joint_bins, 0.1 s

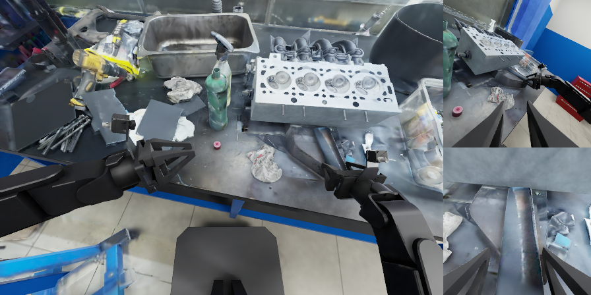R joints 27 12 -18 -120 -20 12 38, 408 -306 73, 85 5 -52, 5 -100 0, 68. L joints 24 -64 -66 126 72 -10 7, 383 96 216, 39 -92 -6, -81 -37 45, 29. Torso joints 13. Base. Camera 219 24 515, 50 0 -87, 0 -100 -1

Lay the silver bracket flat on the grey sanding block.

131 130 121 120 116 124 141 178 128 128 128 128 128 128 128 76 128 128 128 128
